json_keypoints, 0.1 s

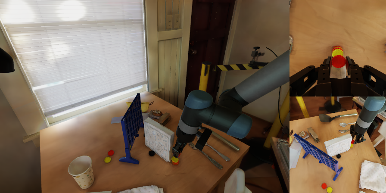R 516 89 84, 20 -4 -98, 22 97 1, 29. Camera 424 532 591, 42 -78 -46, -89 -45 -6
{"arm": {"points": [491.8, 94.1, 201.7, 510.9, 65.3, 84.2, 521.8, 112.8, 84.5]}}

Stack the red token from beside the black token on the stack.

{"arm": {"points": [496.6, 92.1, 182.0, 518.6, 77.1, 64.6, 523.2, 96.6, 64.6]}}
